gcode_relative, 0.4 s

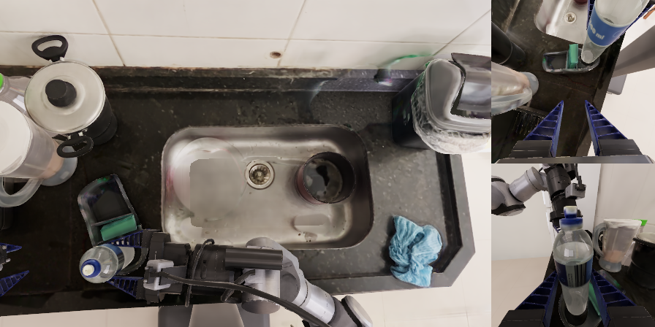R 253 186 342, 9 99 -7, 100 -9 2, 57. L 259 340 337, 17 -45 -88, -94 -35 0, 44. Camera 306 2 1004, 18 -11 -98, -4 -99 11

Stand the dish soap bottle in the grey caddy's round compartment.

T1 G91 G1 X0.9 Y-0.6 Z-40.7 A1.2 B-0.2 C0.2 S30.1
T2 G91 G1 X0.0 Y0.0 Z0.0 A0.0 B0.0 C0.0 S44.7
